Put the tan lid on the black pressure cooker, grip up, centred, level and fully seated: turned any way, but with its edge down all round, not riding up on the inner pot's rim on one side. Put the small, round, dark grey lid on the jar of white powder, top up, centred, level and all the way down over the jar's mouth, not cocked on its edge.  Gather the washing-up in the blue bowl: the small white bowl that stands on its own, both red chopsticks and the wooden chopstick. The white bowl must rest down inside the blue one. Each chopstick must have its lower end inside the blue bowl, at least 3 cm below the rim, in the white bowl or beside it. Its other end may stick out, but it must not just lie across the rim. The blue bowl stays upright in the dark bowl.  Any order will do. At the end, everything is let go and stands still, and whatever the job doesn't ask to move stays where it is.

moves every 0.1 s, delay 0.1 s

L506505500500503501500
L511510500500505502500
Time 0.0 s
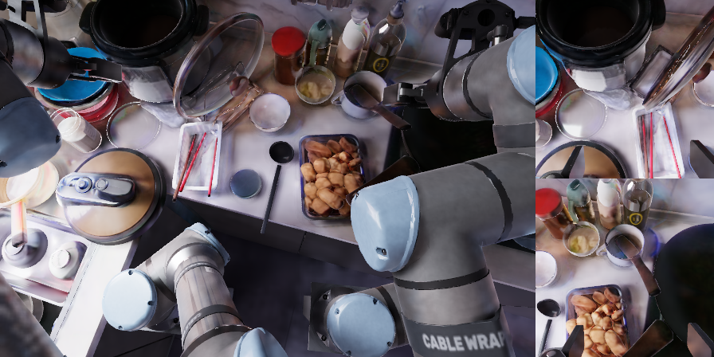C570 R559622329504589546600500491088 L416619343504588548600501491087

L524520500499511505500
L535529501499516507500
L550542501498523510500
L561552501498529512500
L570560501498534514500
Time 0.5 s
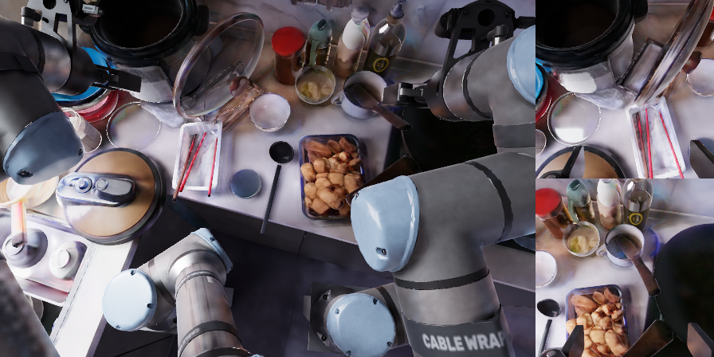C570 R559622329504589546600500491088 L426628344505589546597507476087

L576565501497536516500
L580568501497538516500
L582570500497539517500
L582571501497539517500
L582573502497539517500
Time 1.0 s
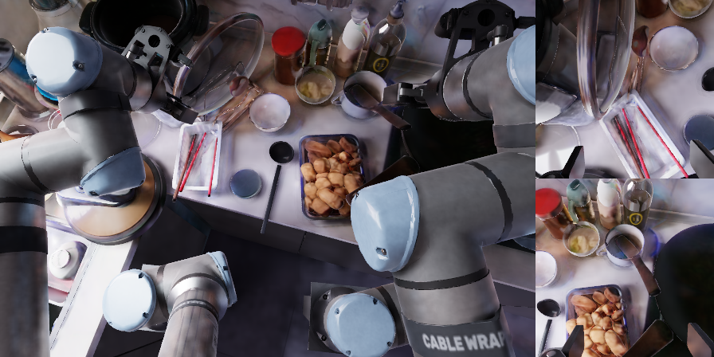C570 R559622329504589546600500491088 L449647344507591541578520441087

L579575506497540517500
L576578510497540517500
L570581517497540517482
L565584523498541517482
L557585530498540517469
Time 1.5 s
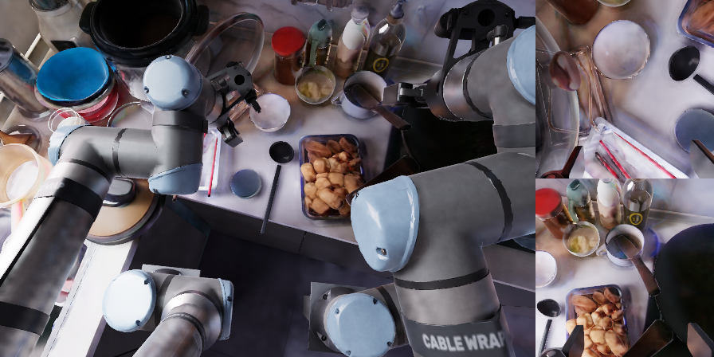C570 R559622329504589546600500491088 L471670348507594535543529415087

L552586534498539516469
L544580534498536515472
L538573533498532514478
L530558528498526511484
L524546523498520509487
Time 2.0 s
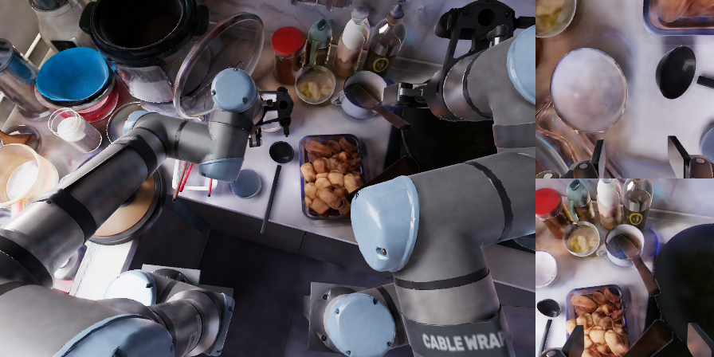C570 R559622329504589546600500491088 L485694358504595530504530405049

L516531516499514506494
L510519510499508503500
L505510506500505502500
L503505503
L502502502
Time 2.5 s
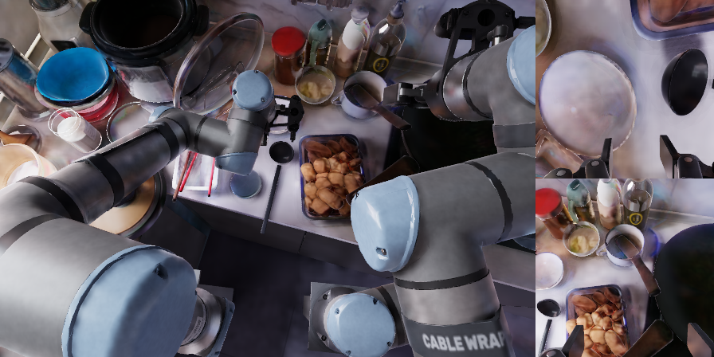C570 R559622329504589546600500491088 L489701362503596529492529405043

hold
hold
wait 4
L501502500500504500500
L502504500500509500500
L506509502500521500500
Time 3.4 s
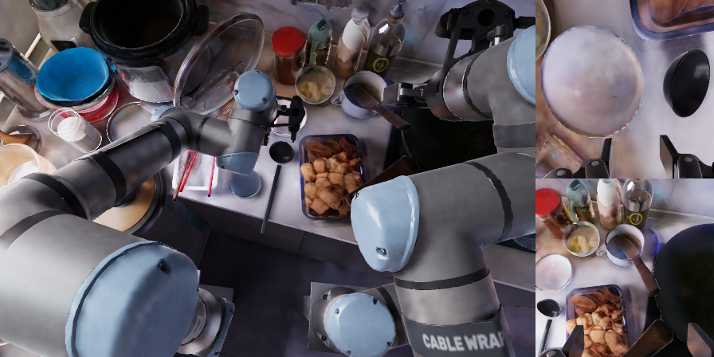C570 R559622329504589546600500491088 L489702362503596529489530405043

L509515502499531500500
L510518503499538500500
L511520503500542500500
L510520504500535500500
L509520504500528500500
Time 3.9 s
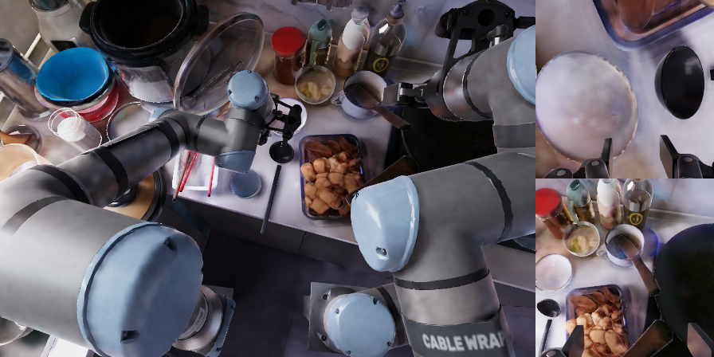C570 R559622329504589546600500491088 L492706363513596526457529414043

L508524505500518500500
L507529506500511500500
L506528507500505500500
L505527507
L503520505500501500460
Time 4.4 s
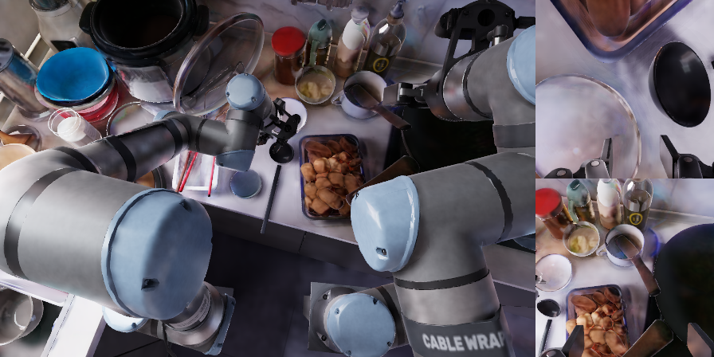C570 R559622329504589546600500491088 L494714365516596524445529422043

L502513503500501499460
L501507501500500499460
L501504500
L500502499500500500469
L499502499499500500485
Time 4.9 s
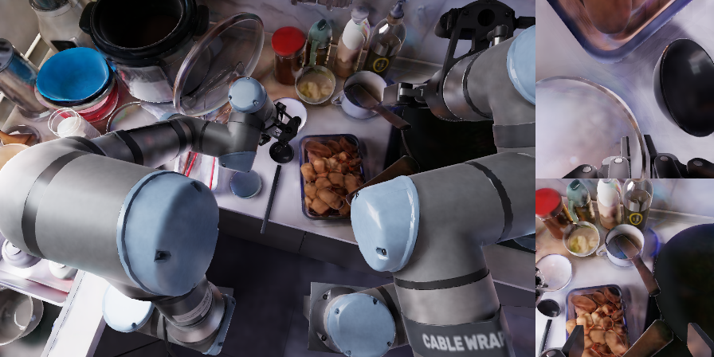C570 R559622329504589546600500491088 L495716366517596524445530422006

L499501499499500500494
L499501500500500500494
L500501500500500500494
L500500500
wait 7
L500494499
L500487499
L500471499
L501455501
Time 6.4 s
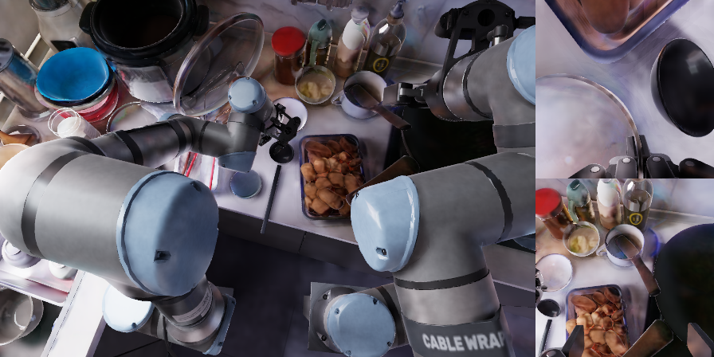C570 R559622329504589546600500491088 L495716365517596523445529422006

L501437502
L501425501
L499423493500498500494
L497425485500496500494
L492433464499490500494
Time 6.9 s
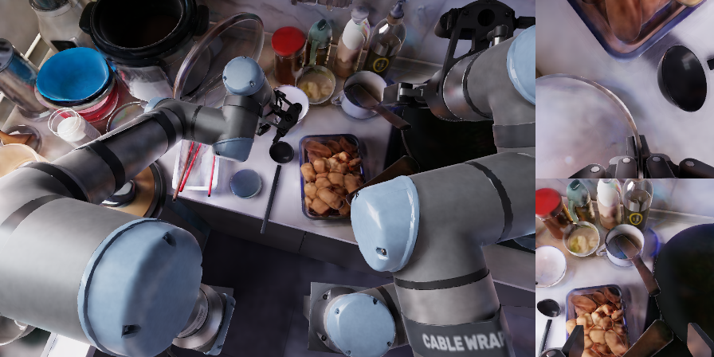C570 R559622329504589546600500491088 L495697364516596523445529421006

L488441447498484501494
L474448434497478501494
L461455425496474501494
L441459429495472501494
L425463435495471501494
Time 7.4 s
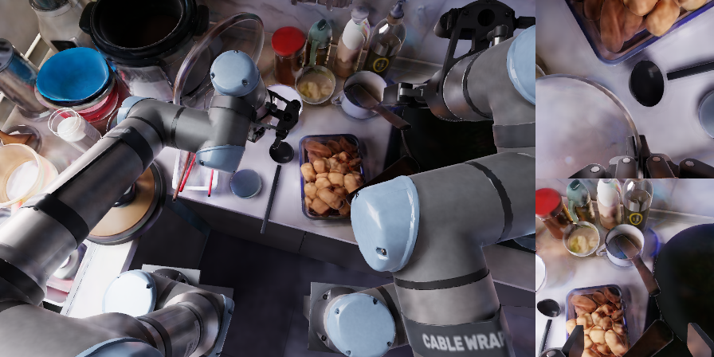C570 R559622329504589546600500491088 L487680347511597523461525411006

L412466444495470501494
L404468449495469501494
L398471458495469501494
L394473465495468501494
L391477476496474501494
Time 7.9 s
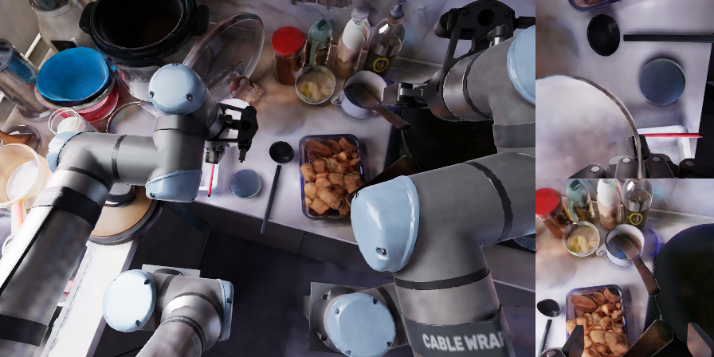C570 R559622329504589546600500491088 L459671332503598520491520402006

L389480486497480501494
L388484500498487501494
L388487511499493500494
L389489523500496500494
L390492531
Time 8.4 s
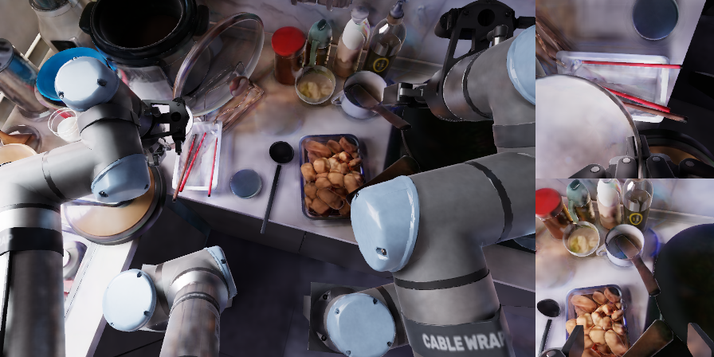C570 R559622329504589546600500491088 L426666331499599517508517402006

L391495540
L393496546
L396498554
L399500560
L404502568
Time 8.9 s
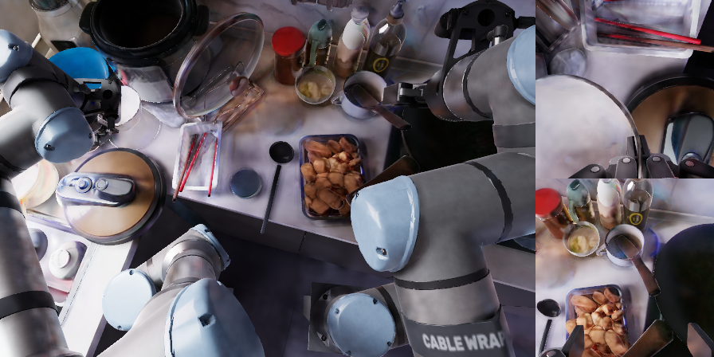C570 R559622329504589546600500491088 L394665344499599516509517402006

L408503574
L413505580
L417506584
L421507585
L424508585
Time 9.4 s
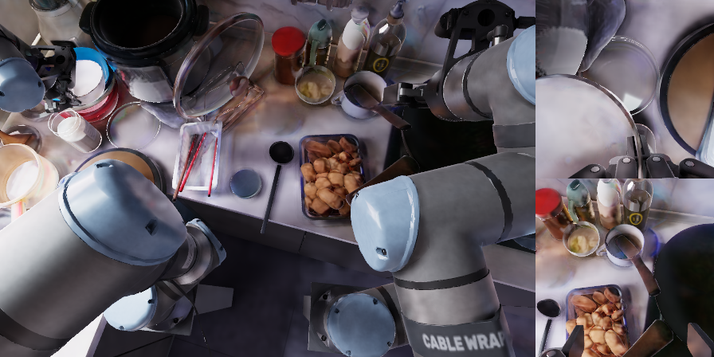C570 R559622329504589546600500491088 L368666366499599517509517402006

L433515576
L441522567
L455525552
L465525540
L477519527
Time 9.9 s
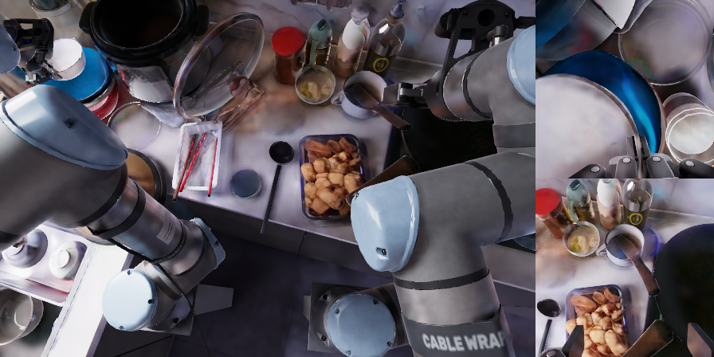C570 R559622329504589546600500491088 L350672386499599517509517402006

L486512517
L493506510
L496502505
L498499503
L499498502
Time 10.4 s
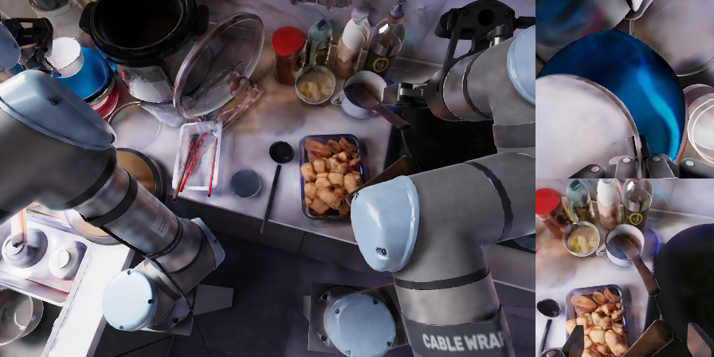C570 R559622329504589546600500491088 L346676390499599517509517402006

L500498501
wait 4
L500507499
L500515499
L500531498
L499546498
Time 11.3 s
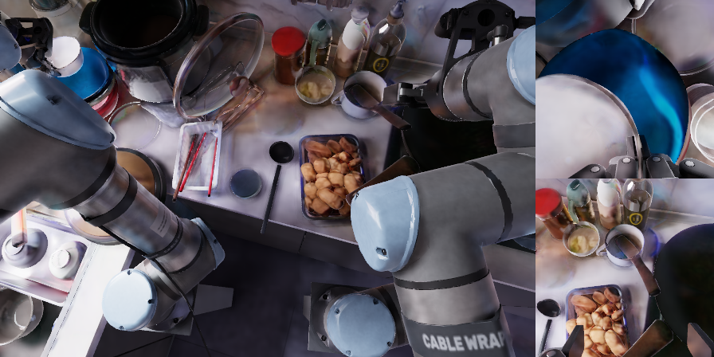C570 R559622329504589546600500491088 L346677391498598517508518402006

L499553497
L498554497
L498546497
L499538498
L499530499
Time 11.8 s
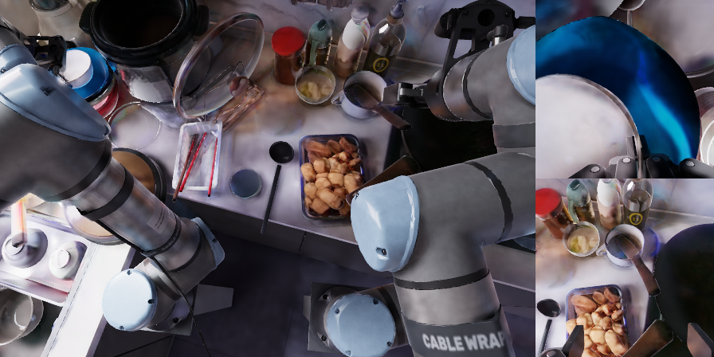C570 R559622329504589546600500491088 L346691390498598517509517402006

L500525499
L500518499
L500512499
L500508499
L500505499
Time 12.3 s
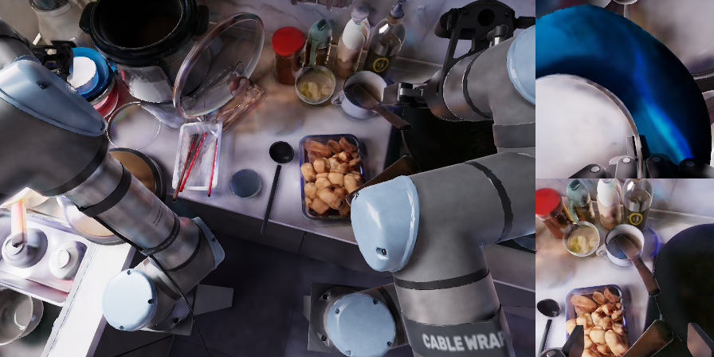C570 R559622329504589546600500491088 L346696390498598517509517402006

L500504499
L500503499
L499503499
hold
hold
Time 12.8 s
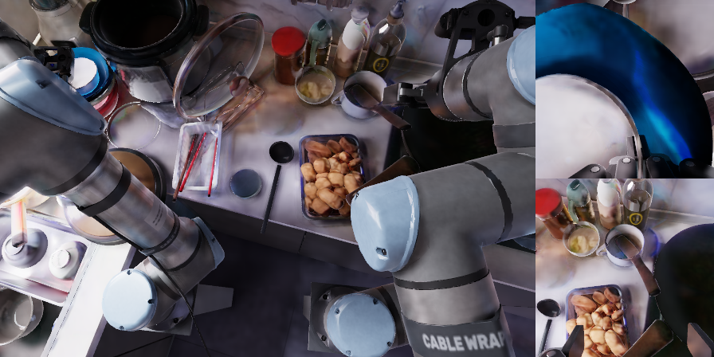C570 R559622329504589546600500491088 L346697390499599517508517402006

hold
hold
hold
L500499500500500500515
L501499500500500500515
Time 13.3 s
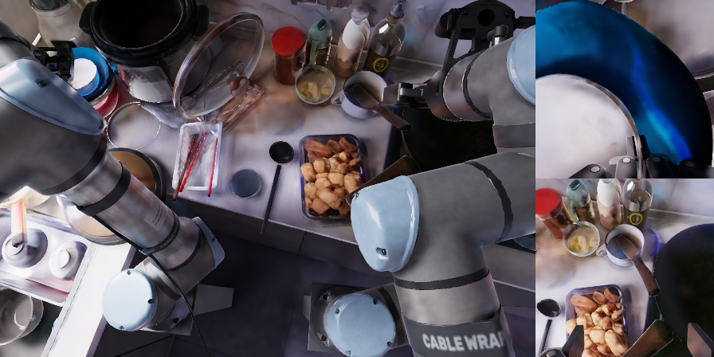C570 R559622329504589546600500491088 L346697390499599517508517402006

L501499500500500500515
L501499500500500500515
L501499500500500500507
hold
hold
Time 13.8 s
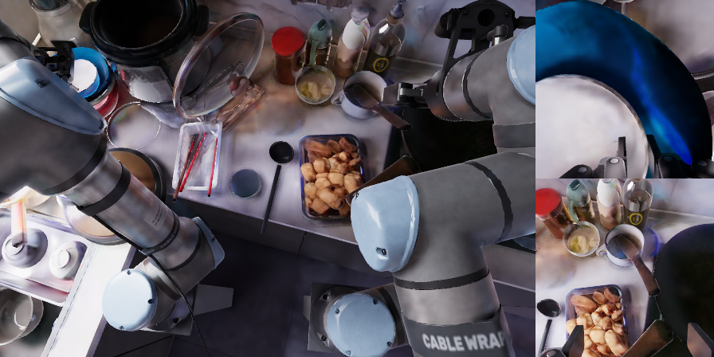C570 R559622329504589546600500491088 L346697390499599517508517402021

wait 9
L499493499
L500485498
L500468494
L500452492
L506446484500501500505
L512444477500501500505
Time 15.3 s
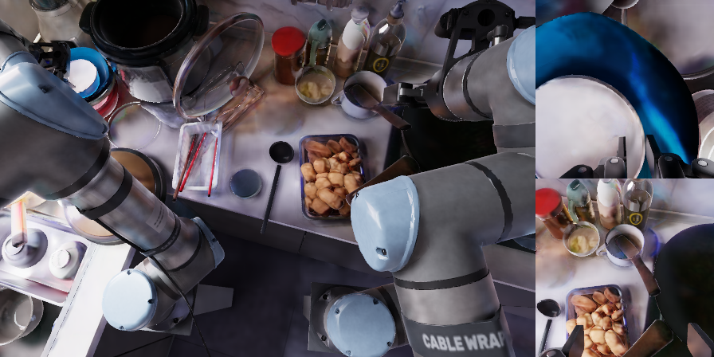C570 R559622329504589546600500491088 L347690388499599517508517402021

L527454464499501500518
L539464452499501500518
L554475439498501500530
L564482430497501500529
L574487428496502500534
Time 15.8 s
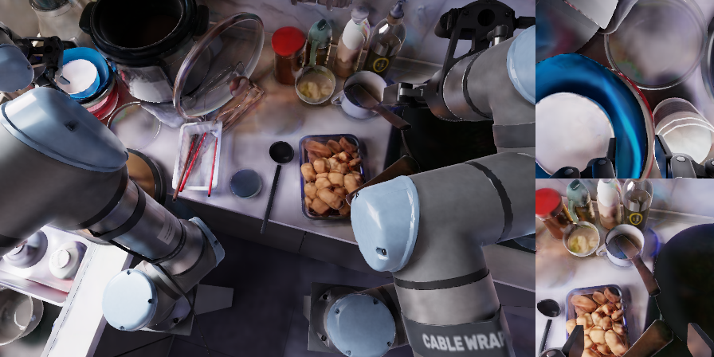C570 R559622329504589546600500491088 L357677375499599516508516402039

L581491427496502500532
L587495432496502500523
L592498436496502500519
L596502443496502500511
L599504448496502500507
